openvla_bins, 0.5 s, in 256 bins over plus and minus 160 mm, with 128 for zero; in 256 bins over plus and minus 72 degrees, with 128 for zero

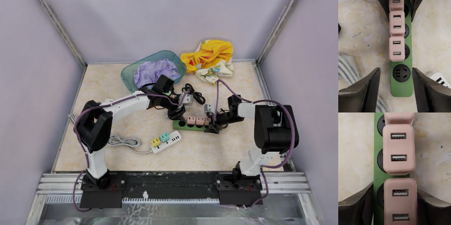R 194 74 913, -80 24 54, 10 -85 52, 46. L 72 10 850, 82 35 44, -10 86 -50, 46. Camera 857, -3 -49 -87

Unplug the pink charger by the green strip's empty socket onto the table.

127 128 128 128 128 127 3 129 128 129 128 128 128 135
